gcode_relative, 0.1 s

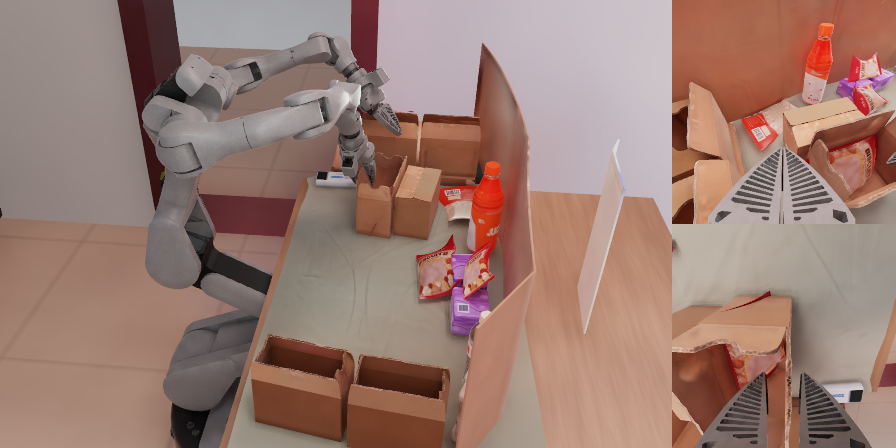R 416 292 161, 15 42 -90, -98 18 -7, 43. L 515 485 236, 65 -35 -68, -48 -88 0, 0. Camera 510 -1555 1256, -8 82 -56, 100 10 0

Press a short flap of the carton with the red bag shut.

T1 G91 G1 X0.3 Y0.0 Z12.9 A0.0 B0.0 C0.0 S44.9
